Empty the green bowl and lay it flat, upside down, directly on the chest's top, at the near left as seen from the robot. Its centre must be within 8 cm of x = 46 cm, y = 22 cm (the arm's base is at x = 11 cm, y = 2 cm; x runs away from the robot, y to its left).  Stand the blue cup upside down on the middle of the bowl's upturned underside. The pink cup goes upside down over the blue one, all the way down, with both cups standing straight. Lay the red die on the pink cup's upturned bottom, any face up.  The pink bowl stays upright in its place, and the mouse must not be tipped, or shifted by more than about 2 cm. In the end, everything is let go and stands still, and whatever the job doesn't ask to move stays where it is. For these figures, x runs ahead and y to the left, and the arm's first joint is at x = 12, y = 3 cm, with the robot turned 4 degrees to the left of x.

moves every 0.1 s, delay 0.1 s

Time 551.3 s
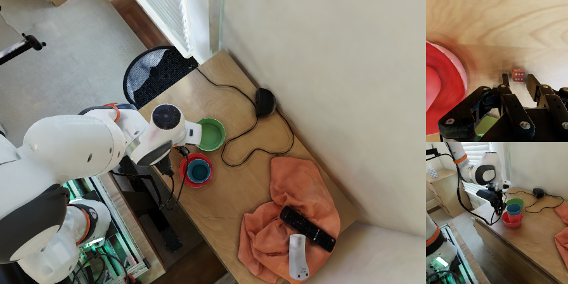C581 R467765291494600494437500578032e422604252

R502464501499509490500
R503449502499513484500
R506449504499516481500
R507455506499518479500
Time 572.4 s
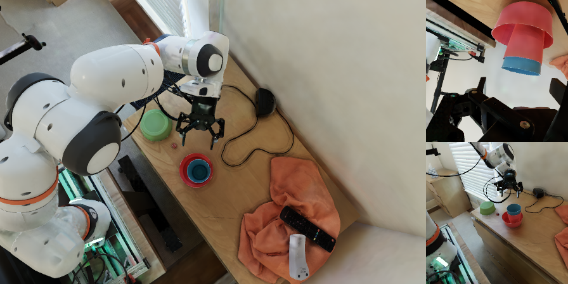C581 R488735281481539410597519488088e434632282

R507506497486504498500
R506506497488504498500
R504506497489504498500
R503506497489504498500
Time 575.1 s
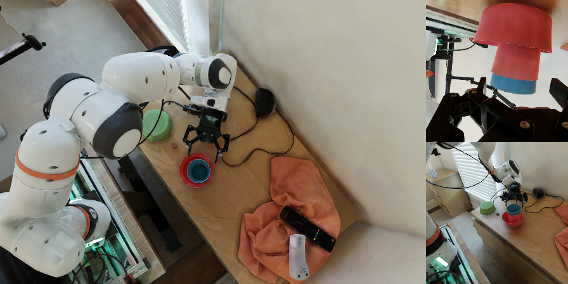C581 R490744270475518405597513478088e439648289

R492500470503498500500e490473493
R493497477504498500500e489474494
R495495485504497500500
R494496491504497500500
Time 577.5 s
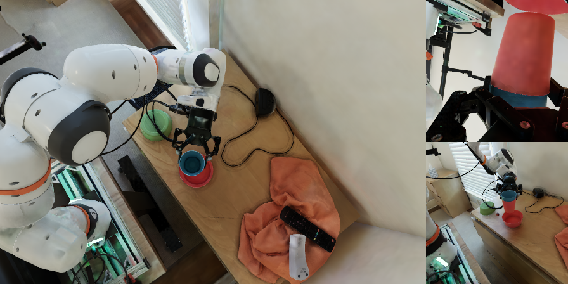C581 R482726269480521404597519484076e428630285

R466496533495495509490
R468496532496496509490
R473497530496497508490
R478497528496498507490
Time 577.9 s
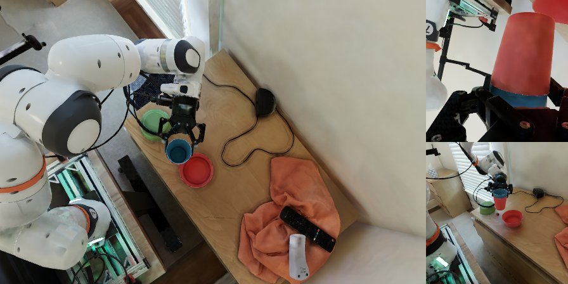C581 R471725278487516402596528492076e423630288

R487498520499498521490
R494499514501497535490
R499500509503495553490
R502499507505494565490
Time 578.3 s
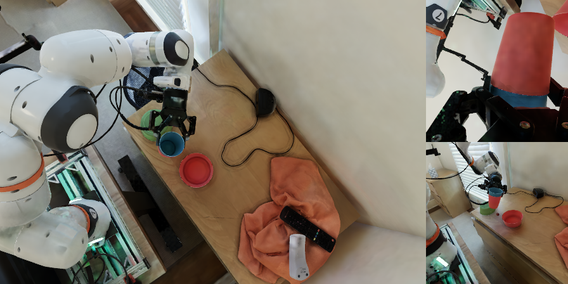C581 R467724282489515402587549498076e422630288

R505498505506492572490
R507497505507491576490
R506496505507490577490
R506495505508490578490
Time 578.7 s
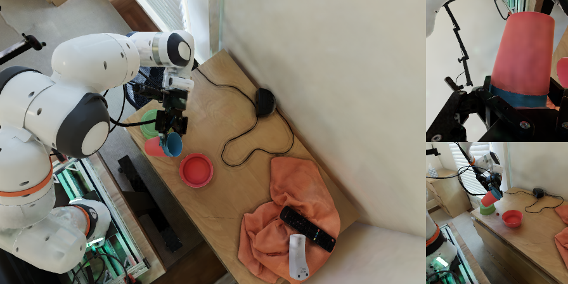C581 R466725282488515402531594510076e427631286

R505494505508490578490
R505494505508490577490
R506494505508490577490
R506494505508490577490
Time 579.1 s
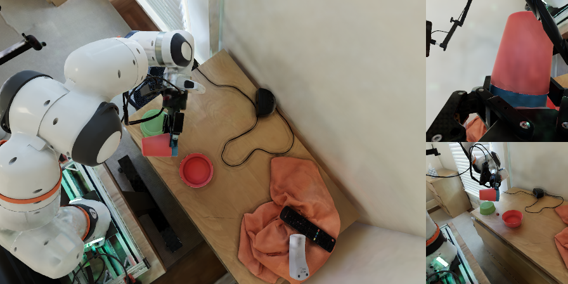C581 R466726282488514402443580519076e433631283

R506494504507492571490
R506495504506493564490e517509495
R502499509501494544490e511515503
R497502515497494527490
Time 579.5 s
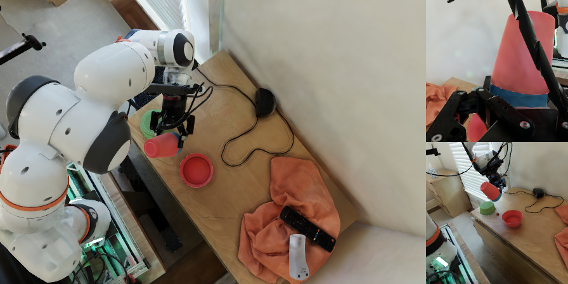C581 R466725282487515402406530517076e436631280

R488508525492492517490
R482514533489490514490
R484514532489491511490
R483517534488490510490
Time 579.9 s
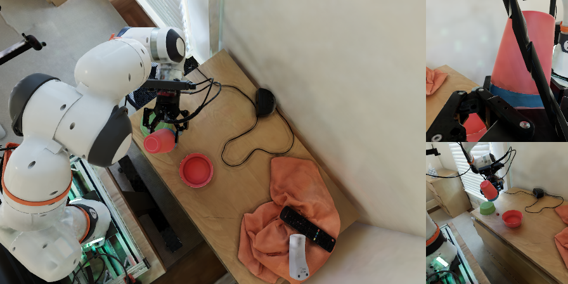C581 R461726286494509401401510507076e435635284

R483517535488490511490
R487515532489492509490
R488516530491494507490
R490516527492496505490
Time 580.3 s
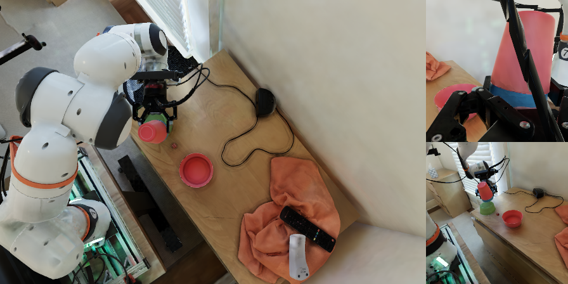C581 R454731294505501400400499495076e432644291

R492516524493498504490
R495514522494499503490
R496512519494499502490
R498511516495500501490
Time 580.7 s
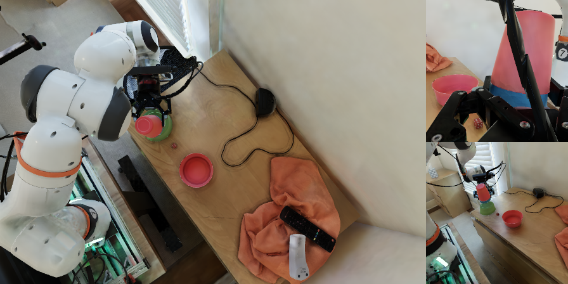C581 R450735299510497401401493490076e429651296

R499510514496500500490
R500509512497501500490
R501508511497501499490
R501508511497502499490
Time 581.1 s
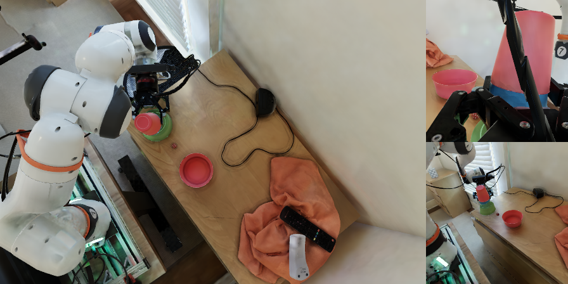C581 R448738302511496401401492489076e428655298

R501507510497502499490
R501505508497501499490
R502503507497501499490
R502501506497501499490
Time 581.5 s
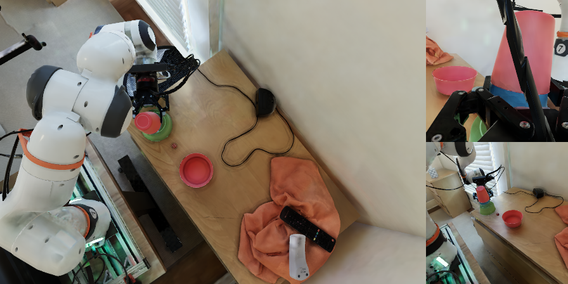C581 R448740303511496401401491489076e428657299

R503500506497502499490
R503500505497502499490
R503502505498501499490
R503502504
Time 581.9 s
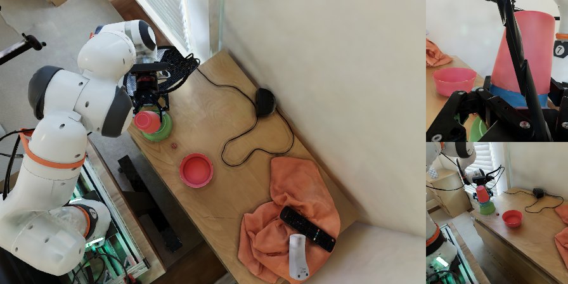C581 R448740303511494401401492489076e428659299

R502501503
R501500502
hold
hold
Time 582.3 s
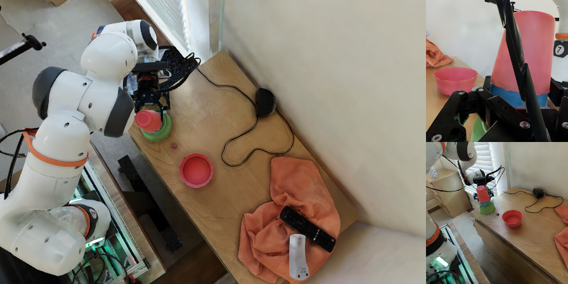C581 R448741304511493401401492490076e428662300

hold
hold
hold
hold
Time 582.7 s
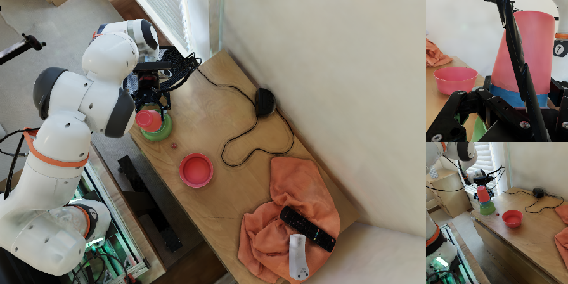C581 R448741304510493401401491490076e428662299

hold
hold
hold
hold
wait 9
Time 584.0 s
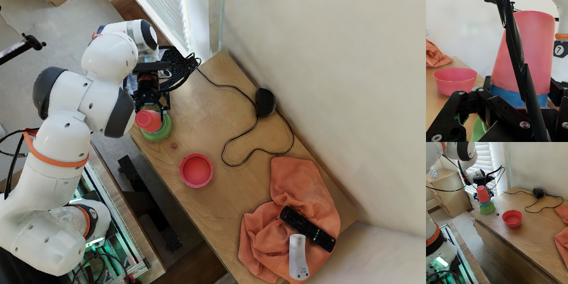C581 R448740304510493401401492490076e428661299

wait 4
R500504501500501500490
R500505501499501500490
R499509502498501500490
R498514502497501501490
R498517503497501501490
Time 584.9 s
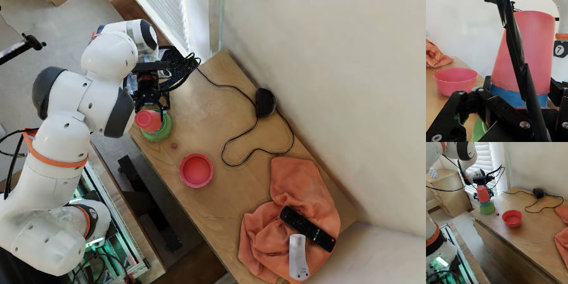C581 R448741304511493401401492490076e428662299

R499520503497501501490
R499518505
R500516506
R501512507
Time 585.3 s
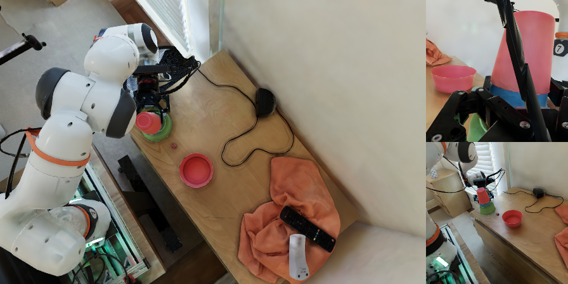C581 R448744303511491401401491490076e429664300

R501509508
R501507508
R501507507
R501507507499500499514
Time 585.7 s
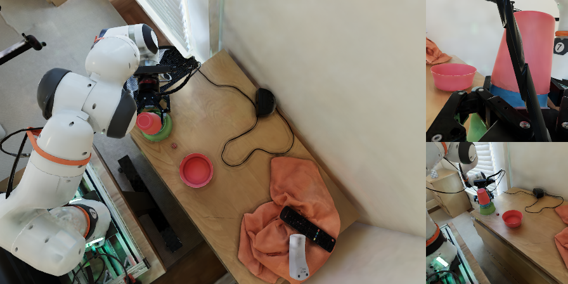C581 R448745303510492401401491490076e428666300

R500506506499500500512
R500503505499500500512
R501500504499501500506
R502497503
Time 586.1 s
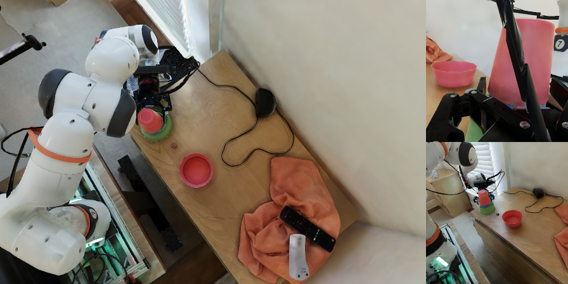C581 R447747304511491401401492490088e427668301

R502496502
R501497500
hold
hold
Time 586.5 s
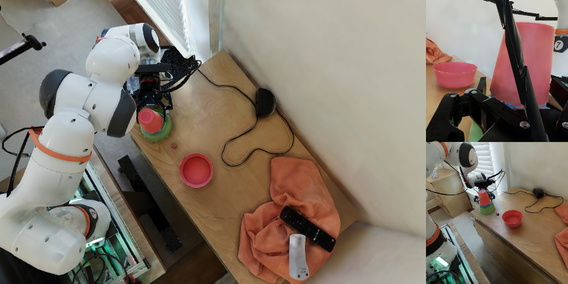C581 R448746305510491401401492491088e427669301

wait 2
R499493503501501500500
R498487507502502499500
R497474516506504498500
R496462525509507496500
R496457526513510495500
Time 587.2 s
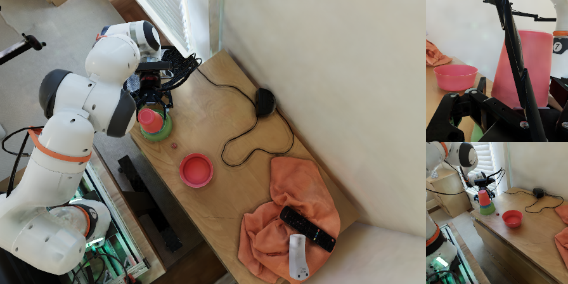C581 R448743307508491401401493492088e427668301

R498456523516513493500
R502461516518516491500
R506466508519519489500
R509471504520520488500
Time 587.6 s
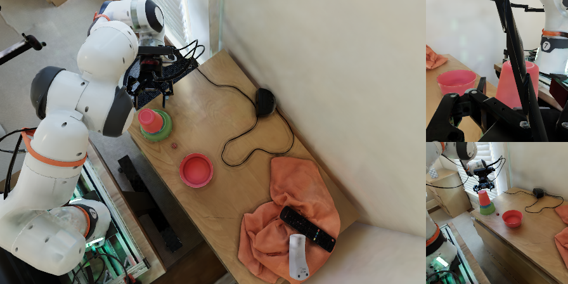C581 R450729315496506400400500504088e429658298

R510475502522521488500
R509476501522520487500
R507475499521519487500
R507480492520519487500
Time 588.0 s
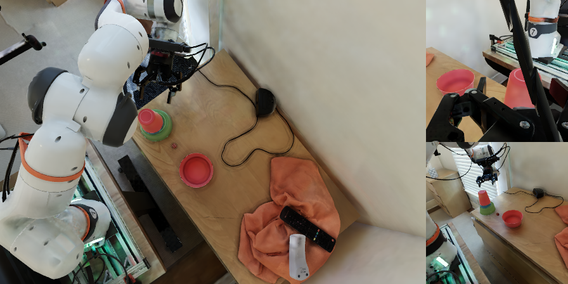C581 R455722317479528406403507523088e434646291

R507486486520519487500
R508495476520520487500
R509501467520520487500
R509505462520521487500
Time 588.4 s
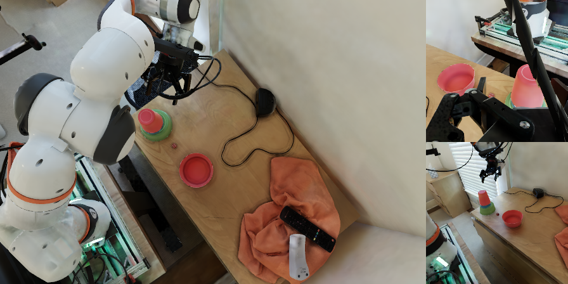C581 R460719316470545416408510539088e437634282

R508506459520521487500
R505516462520521487460
R503526465519521487460
R496523474514516489460
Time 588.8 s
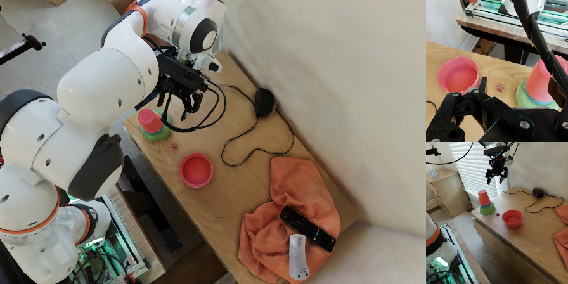C581 R467723306461563433418509556079e436620269

R493530479513515490460
R493535485513514490467
R495539487513515490477
R497539486513515491487
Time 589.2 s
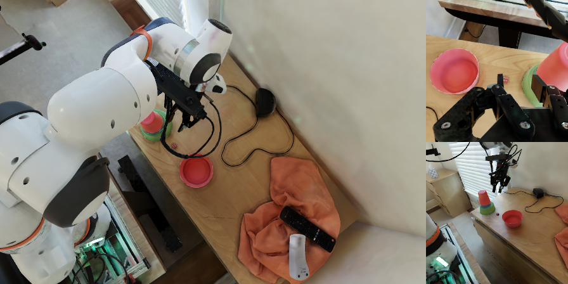C581 R469733301460574446425507566040e434614261

R498535487512515492500
R498529489511514492500
R498522492510513493500
R497516494508511494500
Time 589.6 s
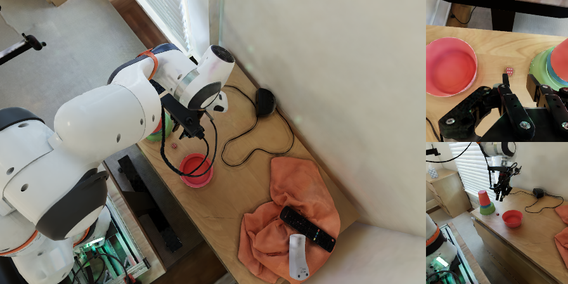C581 R471745297459581458432504574031e435612257

R496508497506509495500
R496506498506508495500
R496505499506507495500
R497505499506507496500
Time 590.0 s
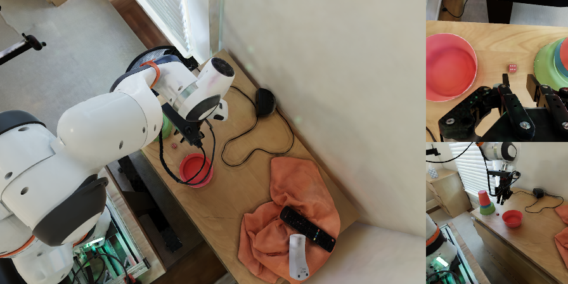C581 R471749295460584464436502577031e435612256

R497505498505507496500
R498505498505507496500
R498505498505507496500
R497503499505507497500
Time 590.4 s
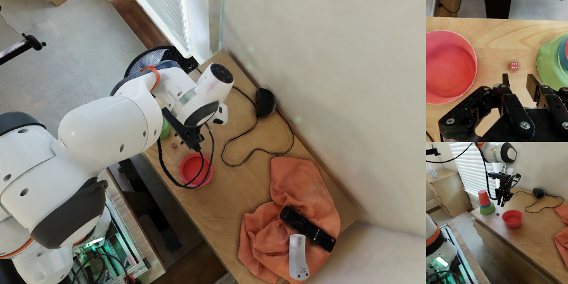C581 R472752294461586467438502578031e435611255

R497500500504506497500
R497498501503505498500
R497496502503505498500
R497496502503505498500
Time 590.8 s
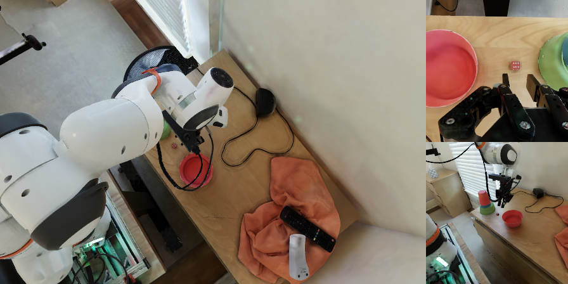C581 R472753294461586469439501580031e435611255

R497496502503504498500
R497496500502504498500
R497497500501503498500
R498498500
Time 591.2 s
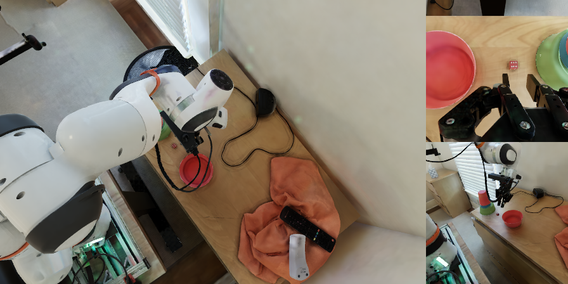C581 R471753294461588472442500581031e434610254

hold
hold
R500502501
R500502502
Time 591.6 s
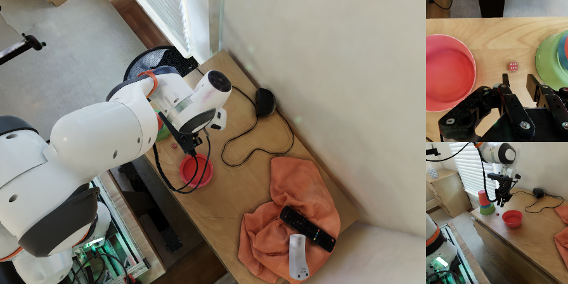C581 R471752294461588473443500582031e433609253

R500501502
R500501502
R501501501
R501501501
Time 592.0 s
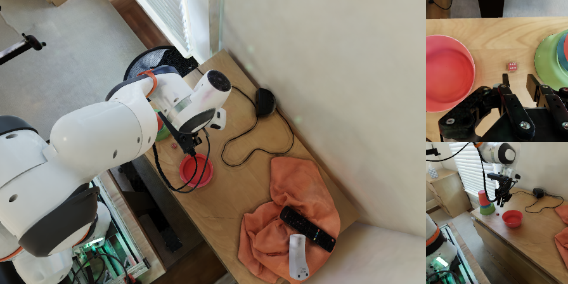C581 R471752294461588473443500582031e433609253

R501501500
R501501500
R501501500
R501501500
R501501500
R501501500
R501501501
hold
hold
hold
R502501501
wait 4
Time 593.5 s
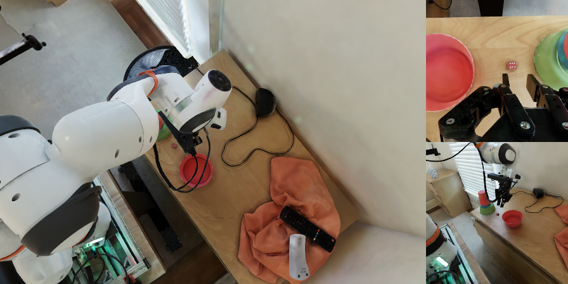C581 R471752295461588473443500582031e433610254

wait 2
R497505497500498500500
R494511495500496500500
R490521491500494500500
R486529488501493500500
R486530487501494500500
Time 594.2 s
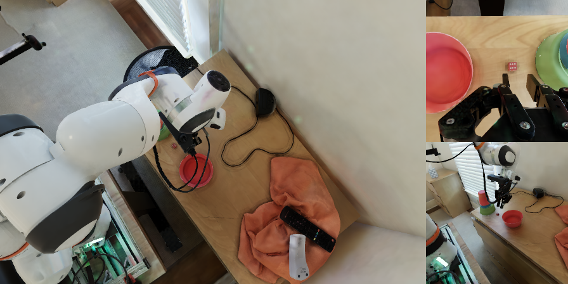C581 R470755294461588472442500581031e434611254

R487526488501495500500
R490519490501496499500
R493512492501496499500
R496506494501496499500
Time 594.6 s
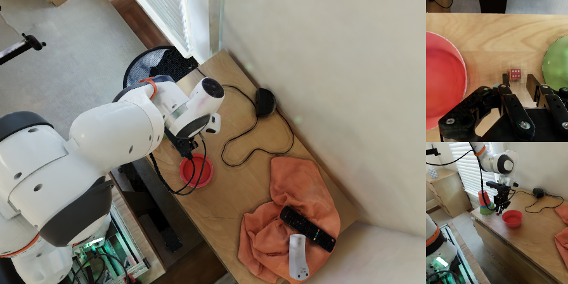C581 R467763292461587471440500580031e437613256

R497503495501497499500
R498501496501497499500
R498501496501497499500
R498501496501497499500
R498501496501497499500
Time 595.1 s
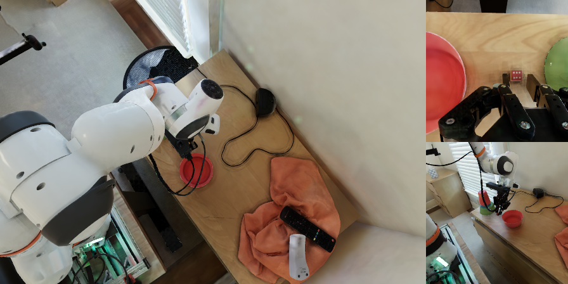C581 R466764291462588471440500580031e437613256

R497500496501497499468
R498499497501498499468
R499498497500499499472
R500497498500499499482
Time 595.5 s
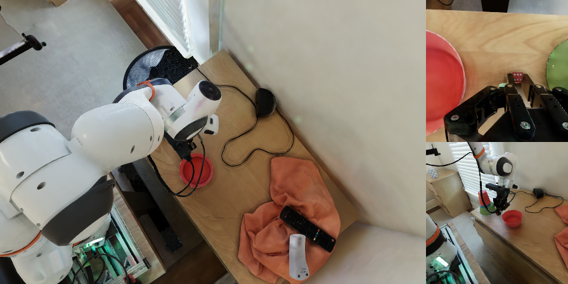C581 R466765291462588471438499578016e437613256

R500496498500500500486
R501497499500500500486
R501488499500500500486
R500479499
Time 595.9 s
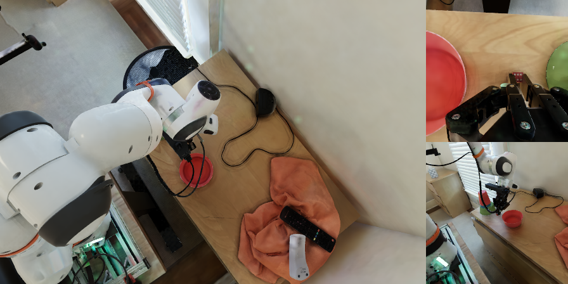C581 R466764291463588471437500578014e436612256

R498458499
R496440498
R493427500
R489420503
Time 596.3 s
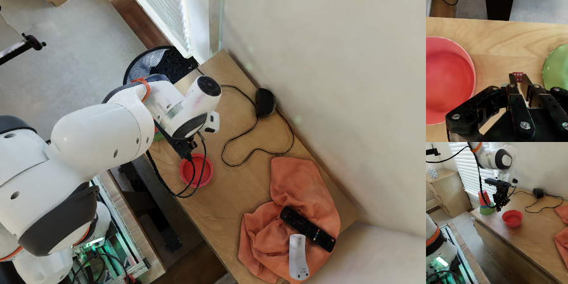C581 R467754290465589470437501577014e431608252

R483420507
R480422511
R473434519
R468445527501502503490
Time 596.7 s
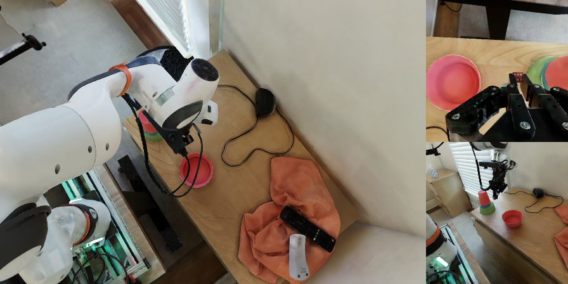C581 R465732291466589470436502577014e417601245

R466465533500502503490
R468480534499503503490
R472491531499503503490
R477496527498504503490
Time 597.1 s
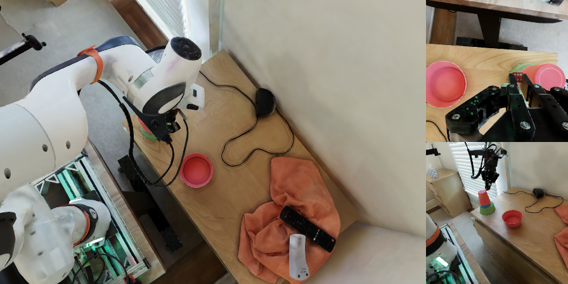C581 R456721299466590471435501576014e409598242

R482496523498504503490
R487496519499504503490
R489496518499504503490
R490496517499504503490
